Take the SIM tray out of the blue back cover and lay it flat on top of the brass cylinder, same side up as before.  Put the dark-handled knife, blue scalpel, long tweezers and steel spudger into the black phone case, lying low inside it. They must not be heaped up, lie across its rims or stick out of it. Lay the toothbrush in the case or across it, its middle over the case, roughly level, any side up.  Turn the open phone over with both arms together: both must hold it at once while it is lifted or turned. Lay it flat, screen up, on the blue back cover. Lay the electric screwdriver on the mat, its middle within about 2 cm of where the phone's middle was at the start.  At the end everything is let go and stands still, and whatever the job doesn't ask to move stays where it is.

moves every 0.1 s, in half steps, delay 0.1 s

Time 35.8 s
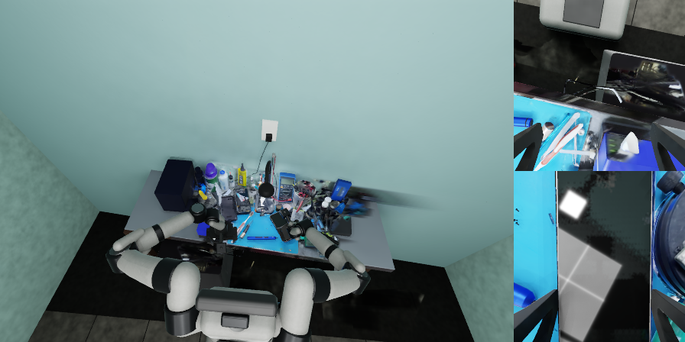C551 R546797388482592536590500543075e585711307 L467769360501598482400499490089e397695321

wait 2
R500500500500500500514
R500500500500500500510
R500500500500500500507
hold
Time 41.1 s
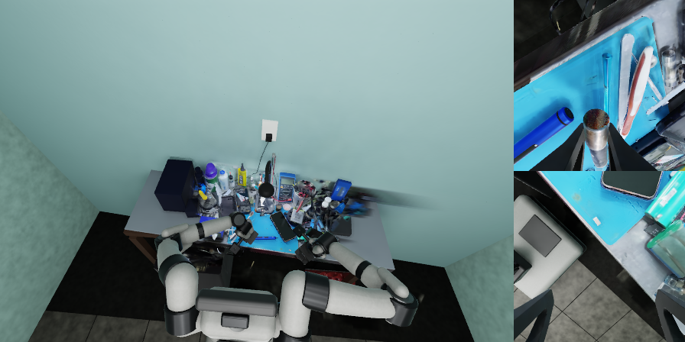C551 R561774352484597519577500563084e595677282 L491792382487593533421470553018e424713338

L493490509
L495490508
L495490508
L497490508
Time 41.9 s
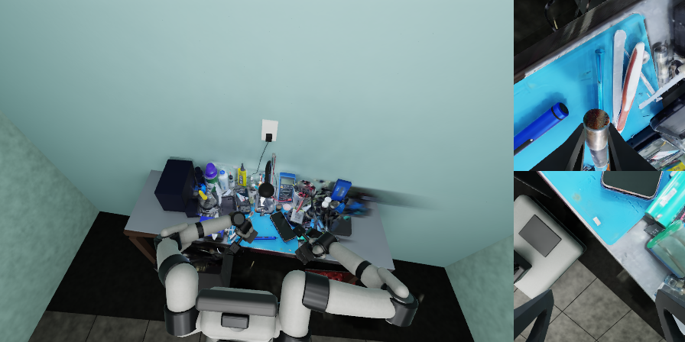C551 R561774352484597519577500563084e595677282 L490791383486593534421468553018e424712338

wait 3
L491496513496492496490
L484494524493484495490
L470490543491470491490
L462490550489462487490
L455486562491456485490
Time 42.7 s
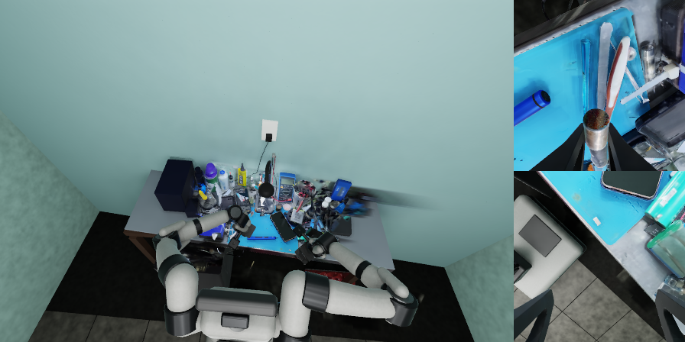C551 R561774352484597519577500563084e595677282 L486789388486595527413475543018e423710338

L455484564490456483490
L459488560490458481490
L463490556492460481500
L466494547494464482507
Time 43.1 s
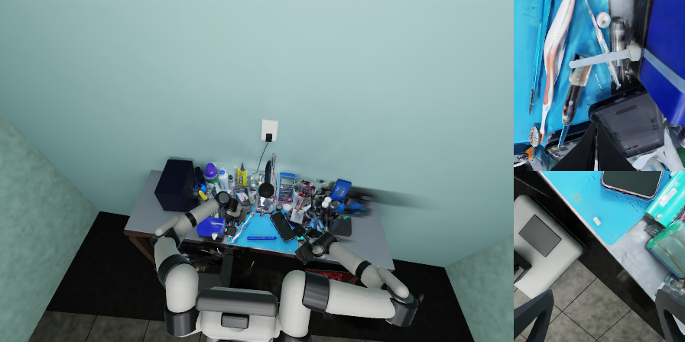C551 R561774352484597519577500563084e595677282 L478785401490598518402487517002e422708339

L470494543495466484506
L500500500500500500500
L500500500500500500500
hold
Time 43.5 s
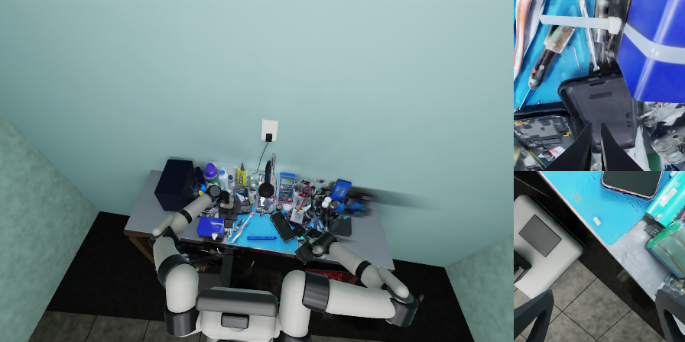C551 R561774352484597519577500563084e595677282 L472783406494599515400493503007e421707339

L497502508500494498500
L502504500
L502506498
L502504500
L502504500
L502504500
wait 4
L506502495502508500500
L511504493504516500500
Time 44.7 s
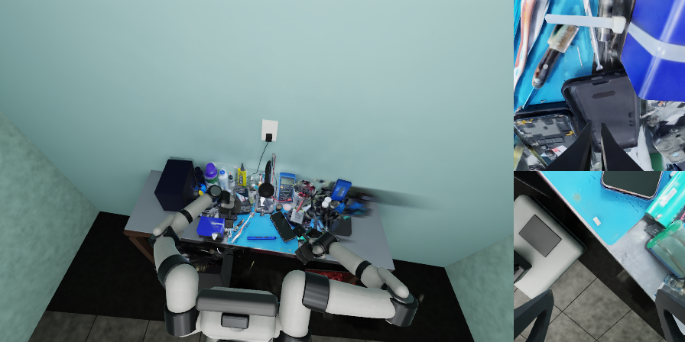C551 R561774352484597519577500563084e595677282 L473783407494599515400494502007e422707339

L517506486506526501507
L524510478508534503507
L530514471510544503509
L532514471512550503506
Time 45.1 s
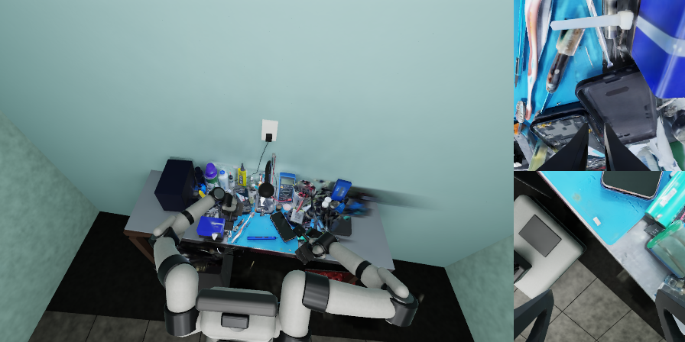C551 R561774352484597519577500563084e595677282 L477783406497597522402493520014e421708339

L526516472510546501507
L524518472510542501500
L520524474508536501500
L518530476506532499500
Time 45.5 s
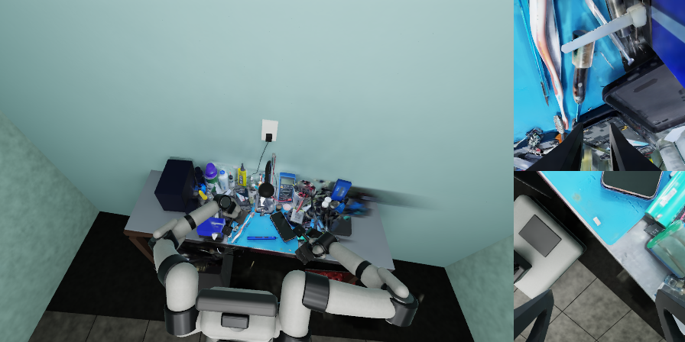C551 R561774352484597519577500563084e595677282 L484786401506595532414489550021e421712337

L509534483502518500500
L503536488500506502500
L499524494
L499512494
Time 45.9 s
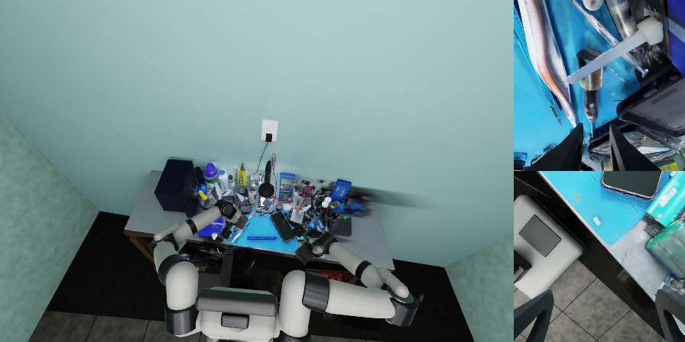C551 R561774352484597519577500563084e595677282 L484792399508594532418487556021e420714336

L504502498
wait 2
L504514500500504500500
L506528499
L506536495
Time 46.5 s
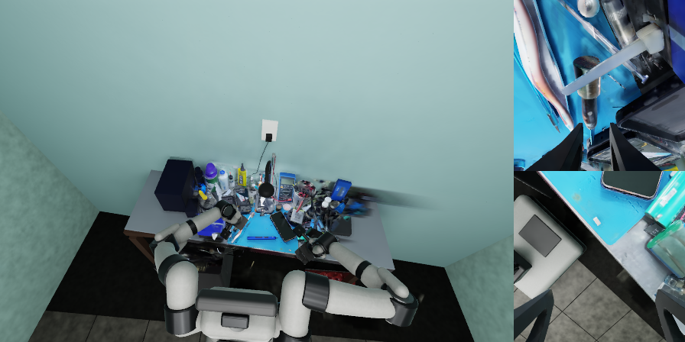C551 R561774352484597519577500563084e595677282 L483794400508594533419487557021e421715336

L505536493498502500500
L506526495
L504518498
L504510498500502500478
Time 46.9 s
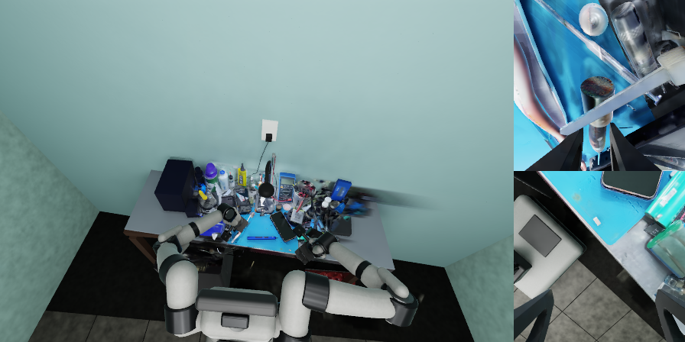C551 R561774352484597519577500563084e595677282 L484799399508594532420487558021e423718336

L502506498500502500478
L502504498498500500487
L502504496498500500487
L502504496498500500487
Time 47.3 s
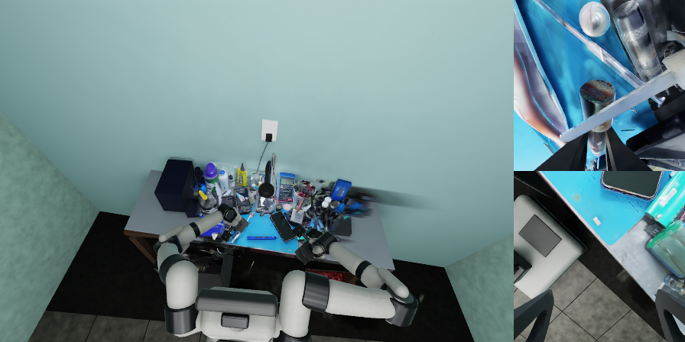C551 R561774352484597519577500563084e595677282 L484800400508594532420487558014e423718336

L502494498502500498490
L502484500506502495490
L507470507506502495490
L503462514
L503460514500498502490
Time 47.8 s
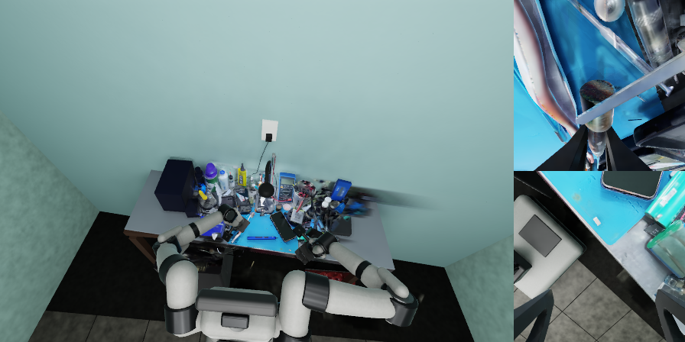C551 R561774352484597519577500563084e595677282 L486798399511594533420488559014e422718336

L503456514498498504490
L501470510
L501482508
L500492504
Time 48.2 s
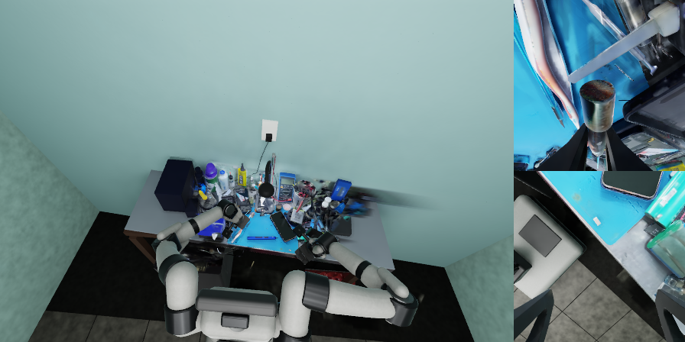C551 R561774352484597519577500563084e595677282 L486792401509594532420488559014e422715337

L500494502
L500494502
L498494502
L498494504
L498496504
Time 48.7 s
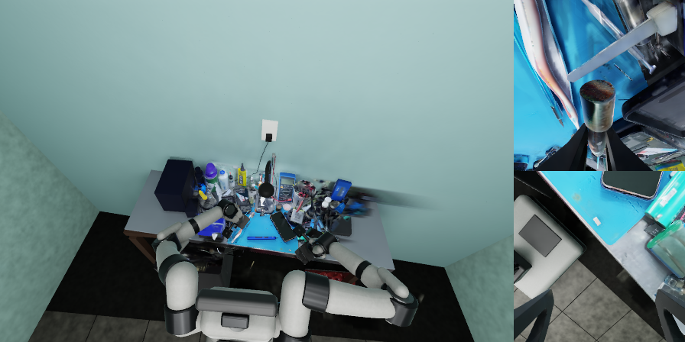C551 R561774352484597519577500563084e595677282 L486792401509594532420487558014e423715337

hold
hold
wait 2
L493496507500492500490
L485492515498482500490
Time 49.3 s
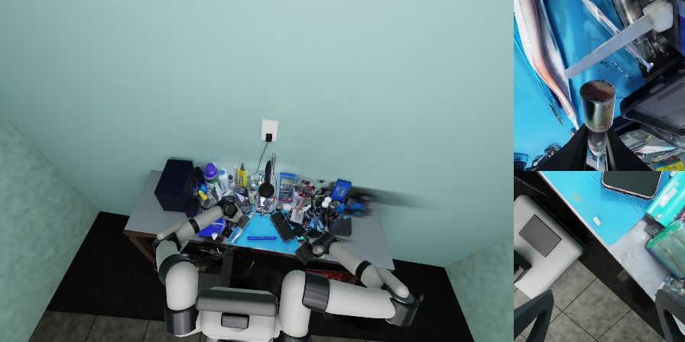C551 R561774352484597519577500563084e595677282 L486792401508594533419487558014e422714337

L474486526498468498490
L467486533496460498490
L461486538496452498490
L455488540496448498490
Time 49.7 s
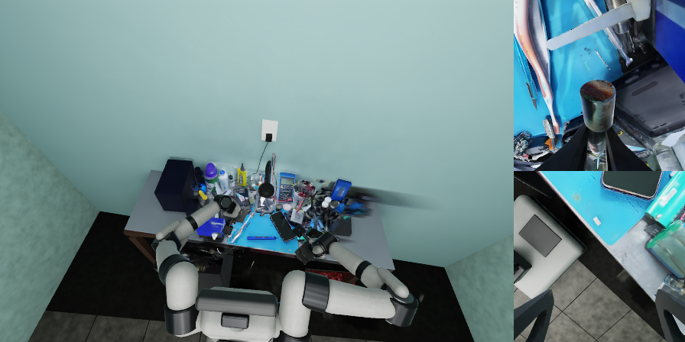C551 R561774352484597519577500563084e595677282 L480788406502595531408489538014e422714338

L463486539496452496490
L463488539496456496490
L469490535498460498490
L474492528498464498490
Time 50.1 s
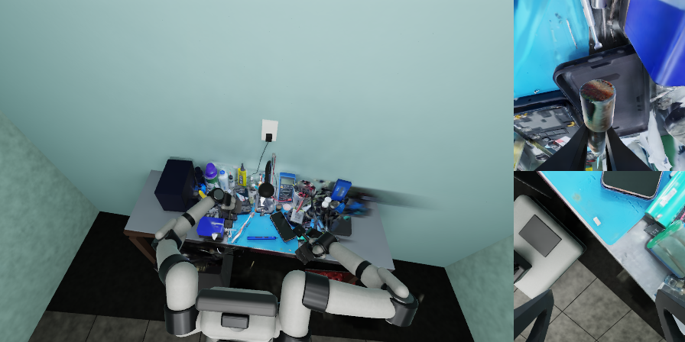C551 R561774352484597519577500563084e595677282 L472786414493596528401491506014e423713338

L480498524498468496490
L478502524498472496490
L483514518500480498490
L491526511500486500490
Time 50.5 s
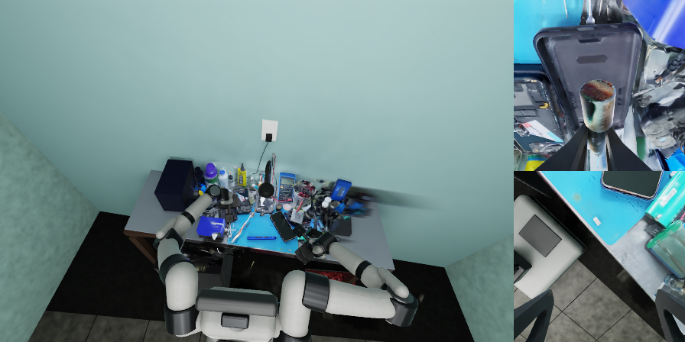C551 R561774352484597519577500563084e595677282 L468784419490596525401493486014e424713339

L498530504500492500490
L498530500
L498520500
L500508502
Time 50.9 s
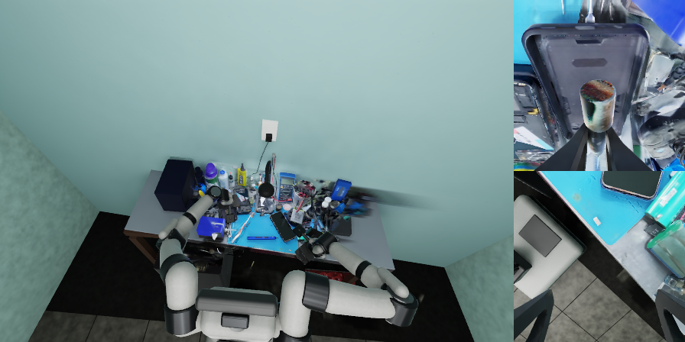C551 R561774352484597519577500563084e595677282 L467788420488596524402492481014e426715340

L502504502
L500504502
L500504502
L500504502
L500504502
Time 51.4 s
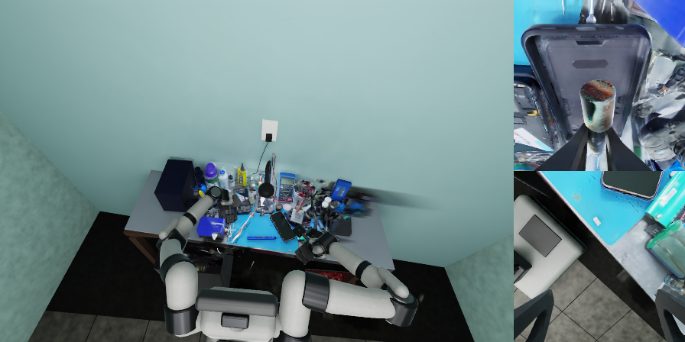C551 R561774352484597519577500563084e595677282 L467789420488596524402493481014e426715340

hold
hold
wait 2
L502514500501500492490
L502528502503502486490
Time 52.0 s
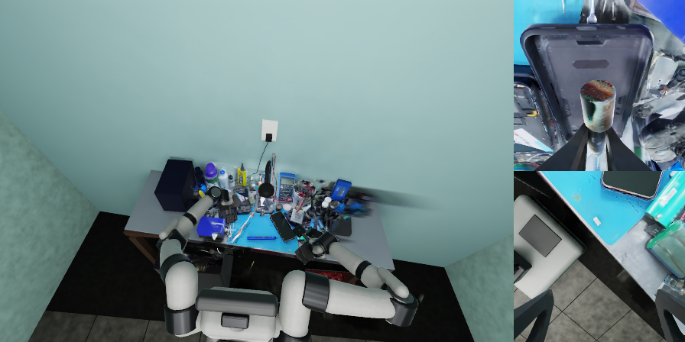C551 R561774352484597519577500563084e595677282 L468789420490596525402494481014e426715339

L498538498499500490490
L493538495
L502524498
L510514499
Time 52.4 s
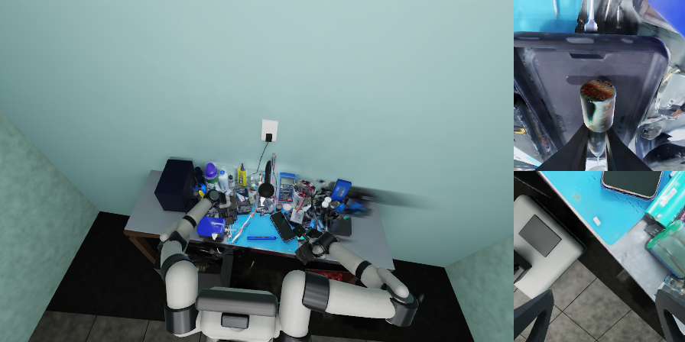C551 R561774352484597519577500563084e595677282 L467796420494597525402500480014e427718339

L504506500
hold
hold
hold
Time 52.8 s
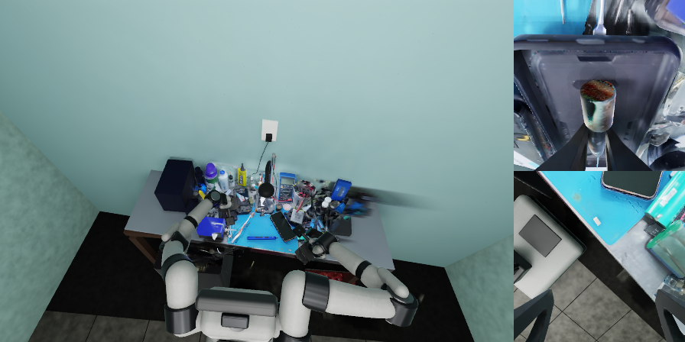C551 R561774352484597519577500563084e595677282 L468797421495597525402500480014e428719339

hold
L500500498500502500514
L500500498500502500507
L498502498500502500505
hold
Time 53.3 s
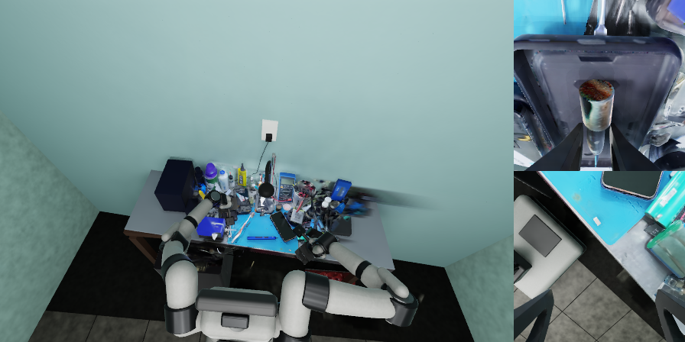C551 R561774352484597519577500563084e595677282 L468797421495597525402500481021e428719339

hold
hold
L500482500
L500462500
L508444477500510502500
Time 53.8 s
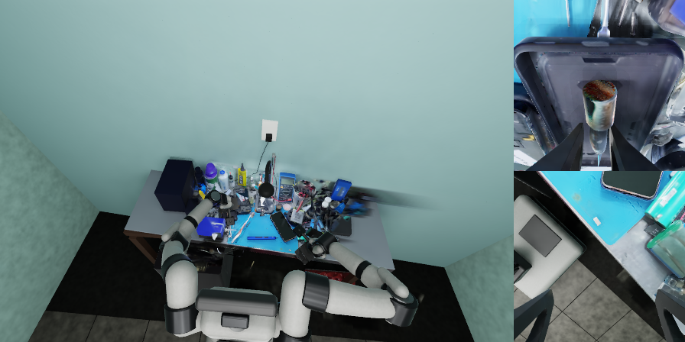C551 R561774352484597519577500563084e595677282 L469796420497597525402501481021e427718339

L506436459501520506500
L517458420499536510500
L519480396497546512500
L524494381497552512500
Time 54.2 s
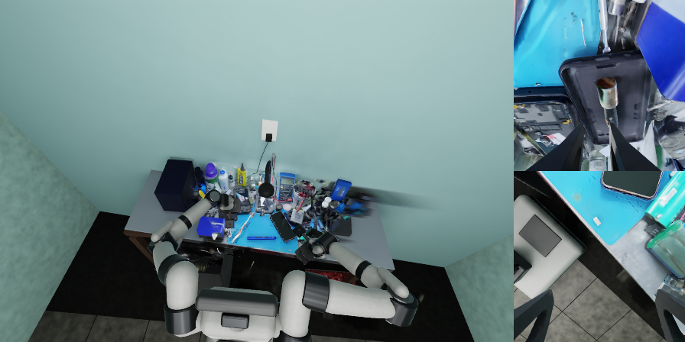C551 R561774352484597519577500563084e595677282 L474786409498597526400498501021e418714336

L522498386499550514500
L523500396501548512500
L523502402501546512500
L517512422503536510500e489488491
